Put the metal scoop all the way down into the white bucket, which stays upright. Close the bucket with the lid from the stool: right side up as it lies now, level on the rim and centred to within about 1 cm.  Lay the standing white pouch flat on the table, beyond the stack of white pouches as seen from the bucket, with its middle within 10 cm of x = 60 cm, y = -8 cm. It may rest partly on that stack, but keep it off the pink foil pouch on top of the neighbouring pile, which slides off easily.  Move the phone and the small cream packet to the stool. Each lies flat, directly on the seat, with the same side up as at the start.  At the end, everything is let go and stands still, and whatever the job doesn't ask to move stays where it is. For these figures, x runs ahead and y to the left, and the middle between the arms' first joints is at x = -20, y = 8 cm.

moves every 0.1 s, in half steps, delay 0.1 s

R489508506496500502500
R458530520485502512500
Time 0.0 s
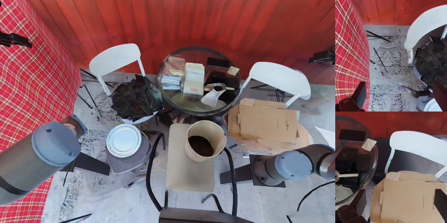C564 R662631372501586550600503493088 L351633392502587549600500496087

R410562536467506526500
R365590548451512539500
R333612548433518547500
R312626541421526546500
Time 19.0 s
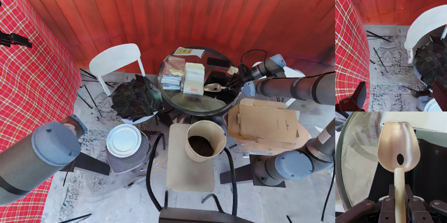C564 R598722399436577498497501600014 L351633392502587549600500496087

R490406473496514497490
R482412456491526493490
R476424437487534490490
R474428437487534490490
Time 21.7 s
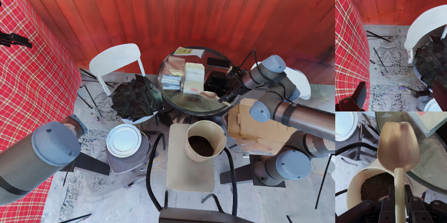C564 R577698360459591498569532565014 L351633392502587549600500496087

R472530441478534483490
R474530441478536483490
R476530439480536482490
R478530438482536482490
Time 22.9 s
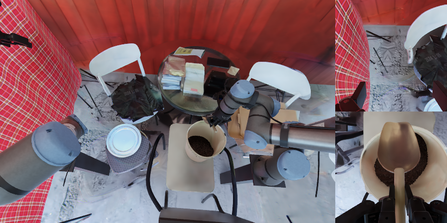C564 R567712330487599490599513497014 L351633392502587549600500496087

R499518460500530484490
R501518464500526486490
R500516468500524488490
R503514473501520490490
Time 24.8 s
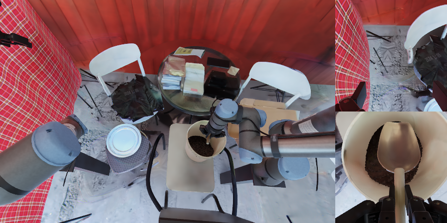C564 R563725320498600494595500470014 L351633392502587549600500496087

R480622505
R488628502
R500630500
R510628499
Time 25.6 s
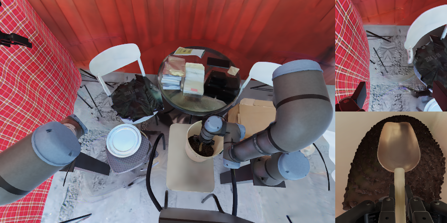C564 R563768320498600494595500470014 L351633392502587549600500496087

R526554497
R520534497
R510514499
R506504499
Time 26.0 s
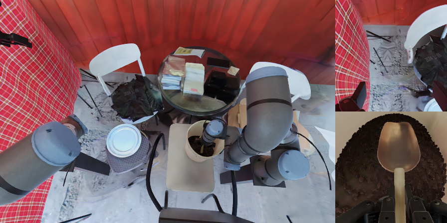C564 R566777319498600494595500470014 L351633392502587549600500496087

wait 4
R500504500
R500508500
R500512500
R498514500
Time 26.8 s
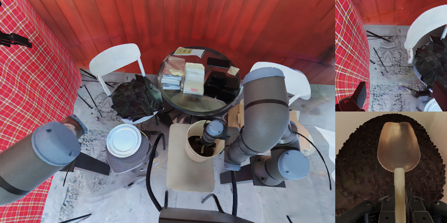C564 R567778319499600494595499470014 L351633392502587549600500496087

R498508500500500502518
R498504500500500502518
R500498500500500500518
R500500500500500498508
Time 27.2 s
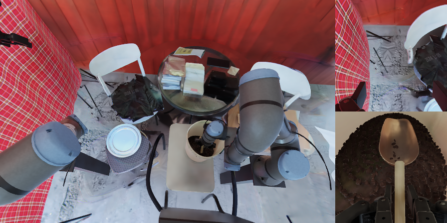C564 R567779319498600494595500470033 L351633392502587549600500496087

R500482500
R496464501
R498426500
R500402500
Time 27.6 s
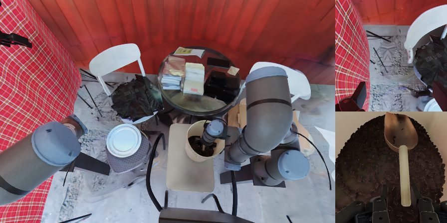C564 R567775319499600494595499470032 L351633392502587549600500496087

R500382500
R500380500
R500378502
R498378502500498502500
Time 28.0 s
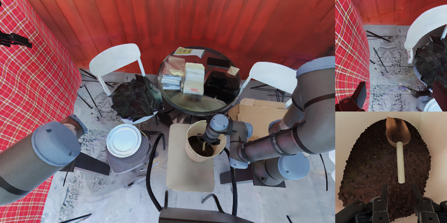C564 R567753319499600494595499470032 L351633392502587549600500496087

R502382518500492502505
R506386533500486502505
R512398561500476500514
R516408575500468502509
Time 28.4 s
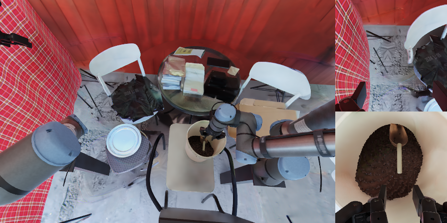C564 R568732324498600494597500477038 L351633392502587549600500496087

R519422588500462502519
R522424592500462502510
R522428596502460500520
R522426596502460500510
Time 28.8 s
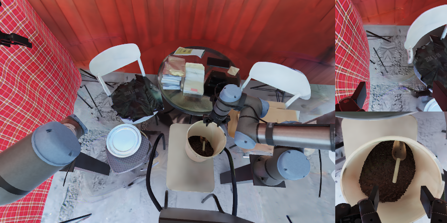C564 R572719341499600494600501501058 L351633392502587549600500496087

R524428596502460502530
R524428594500460502520
R524430594502460502519
R522428594502460500506
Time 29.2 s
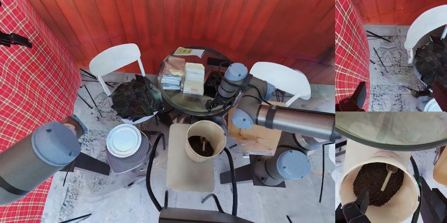C564 R576706358500600495596502527088 L351633392502587549600500496087

R516454560502476500500
R508480527500490500500
hold
hold
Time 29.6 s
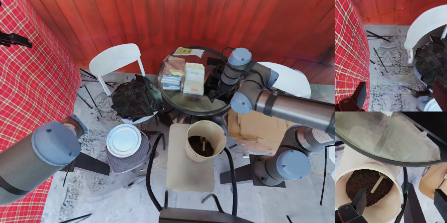C564 R577700365500600496593502537088 L351633392502587549600500496087

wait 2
R500500502
R498498514500496500500
R492498531500490500500
R489496552500484500500
R487498568500480500500
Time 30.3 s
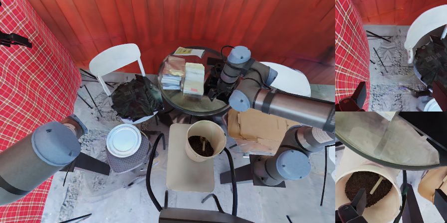C564 R576700370500600496591502541088 L351633392502587549600500496087

R487498584502476502500
R487502599502472502500
R488506612502468502500
R494512626502466500500
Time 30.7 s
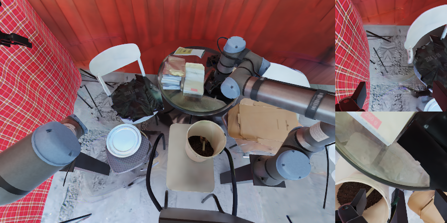C564 R574700387500600497583502556088 L351633392502587549600500496087

R501518635502464500500
R510524642502462502500
R519532645500462502500
R529538647502460502500
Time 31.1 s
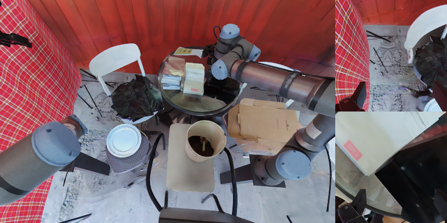C564 R575703408500600498570502572088 L351633392502587549600500496087

R535544645502462500500
R545550643502460500500
R552554636502464500500
R561556627502464500500
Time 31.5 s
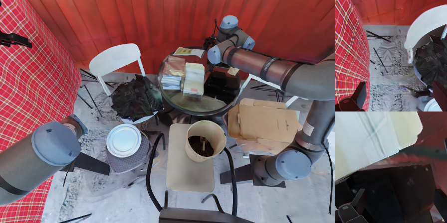C564 R583712437500600498548502588088 L351633392502587549600500496087

R564556617502468500500
R562556607502468500500
R560554591500472500500
R554548576500476500500
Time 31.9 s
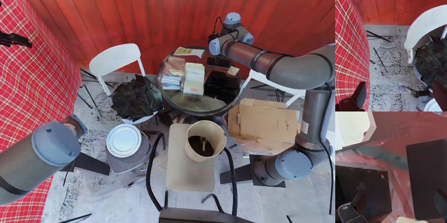C564 R594722456500600500529501596088 L351633392502587549600500496087

R548538560500482500500
R536530544500486500500
R524518527500492500500
R510510513
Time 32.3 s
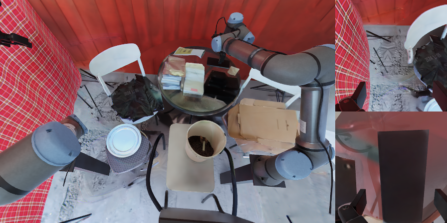C564 R600727465500600499521501598088 L351633392502587549600500496087

R502502504
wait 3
L498504502
L495512507497496494500
L490528515492490487500
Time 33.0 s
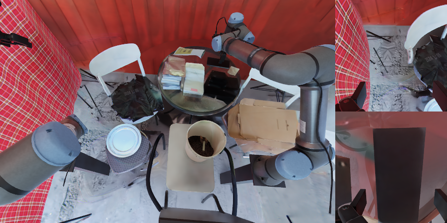C564 R601728466500600499520501598088 L350634392502587549600500496087

L485546524487484479500
L480562531483480476500
L476578535480476470500
L477594537475470465500
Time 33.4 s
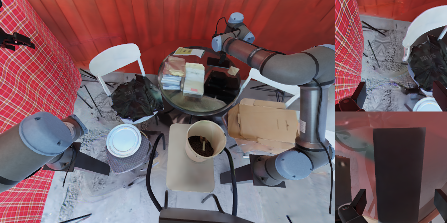C564 R601728466500600499520501598088 L348642396508590542599488506087

L477610539471464461500
L479624539465460460500
L483638537458458457500
L490648532454454458500
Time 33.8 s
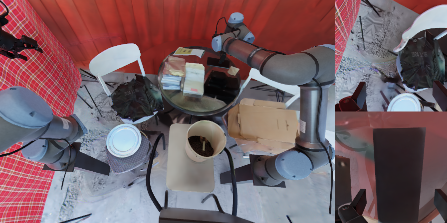C564 R601728466500600499520501598088 L343662403523593528589469532087

L497660525448450456500
L504668518444448459500
L513676506438448460500
L524680495433448462500
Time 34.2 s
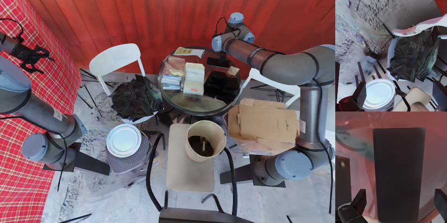C564 R601728466500600499520501598088 L343694407545589505560466572087

L532682484429448467500
L543682472423450470500
L553678461420452474500
L562670450418454474500
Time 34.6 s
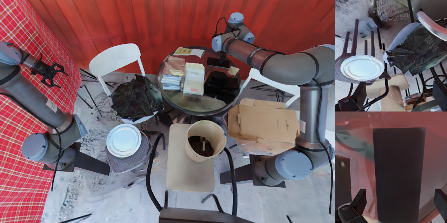C564 R601728466500600499520501598088 L350727403563575482529498596087

L569660439417456479500
L575652426415460483500
L580640419414466487500
L583628413414472489500
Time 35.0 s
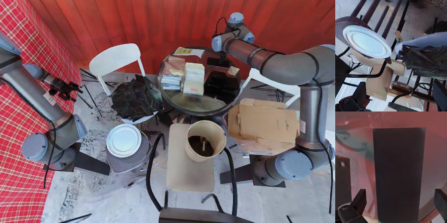C564 R601728466500600499520501598088 L361751393576556468509540591087

L585612410416476491500
L587598406418480492500
L585584406423482494500
L581572409429486495500
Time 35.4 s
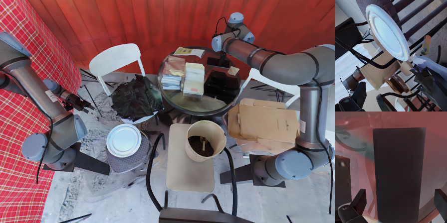C564 R601728466500600499520501598088 L378773375585529456500584555087

L576558414433490497500
L568546421439494498500
L561536428445496497500
L552528437455498498500
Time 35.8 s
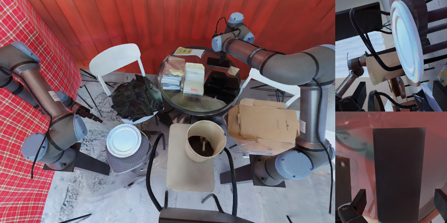C564 R601728466500600499520501598088 L390782360588510453499598519087

L544520448464498499500
L531512462474500499500
L519506477484500500500
L509502491494500499500
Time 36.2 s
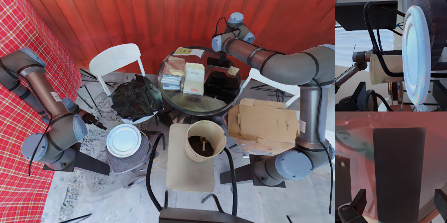C564 R601728466500600499520501598088 L396785353588501452500600502087

L504502498
hold
hold
hold
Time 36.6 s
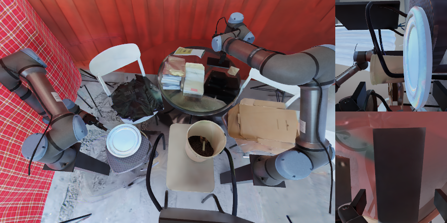C564 R601728466500600499520501598088 L397785352588500452500600500087

hold
L500512498500500500487
L500524498500500500487
L500524498500500500487
L500524498500500500486
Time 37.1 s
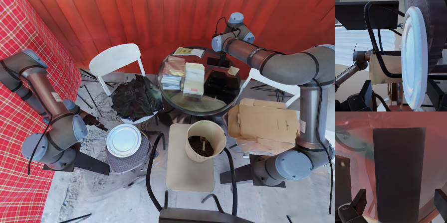C564 R601728466500600499520501598088 L397788352588500452500600500074

L499526496500500500487
L499526496500500500487
L501526496500500500484
L503528496500500500485
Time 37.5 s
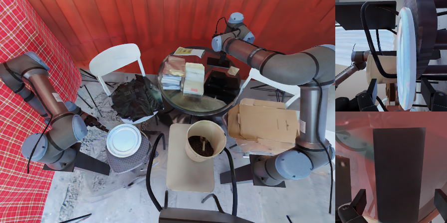C564 R601728466500600499520501598088 L397792352588499453501600500061

L503522496500500500485
L509514495
L513510492
L521510489
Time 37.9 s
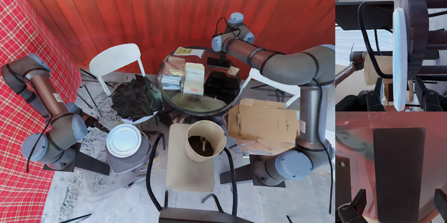C564 R601728466500600499520501598088 L398796351588500453500600500045

L521506487
L517500490
L511500493
L505500495
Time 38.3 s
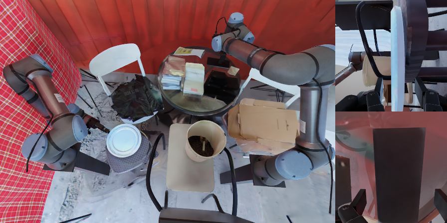C564 R601728466500600499520501598088 L401797349588500453500600500045

L504500498
L502498498500500500460
L502498500500500500460
L500500500500500500460
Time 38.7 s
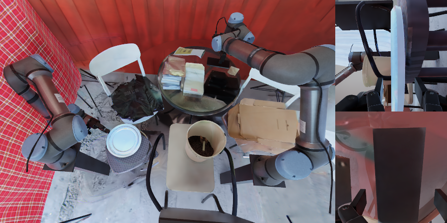C564 R601728466500600499520501598088 L402797349588499453501600500029

L500500500500500500470
L500500500500500500486
L500500500500500500486
L500500500500500500486
